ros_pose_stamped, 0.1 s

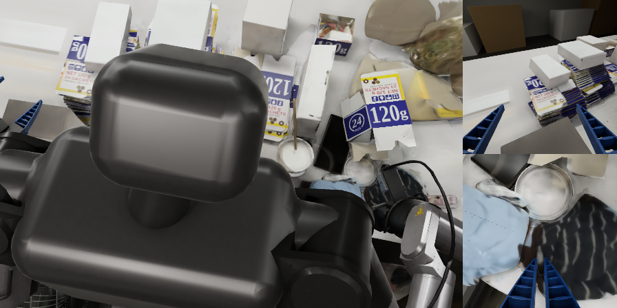R 172 -419 18, 30 16 -94, 48 -88 0, 9. L 236 422 223, 90 -35 -28, -36 -93 -1, 101. Camera -73 -101 1063, 29 5 -95, 18 -98 0
right_pose: {position: {x: 0.1720, y: -0.4195, z: 0.0180}, orientation: {x: -0.955, y: -0.242, z: -0.168, w: 0.041}}
right_gripper: {position: 0.0092}
left_pose: {position: {x: 0.2364, y: 0.4218, z: 0.2230}, orientation: {x: 0.785, y: -0.150, z: 0.591, w: 0.107}}
left_gripper: {position: 0.1010}

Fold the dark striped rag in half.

right_pose: {position: {x: 0.1711, y: -0.4182, z: 0.0256}, orientation: {x: -0.955, y: -0.243, z: -0.167, w: 0.041}}
right_gripper: {position: 0.0000}
